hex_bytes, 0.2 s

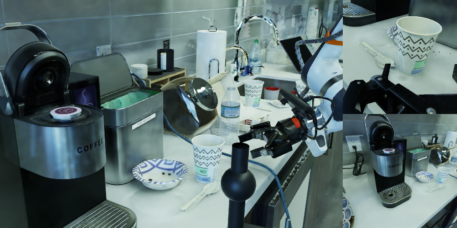R 200 397 926, -94 30 -15, -18 -7 98, 88. Camera 486, 0 31 95, 100 0 0

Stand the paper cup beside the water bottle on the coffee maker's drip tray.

7D082284979B7F088A00F
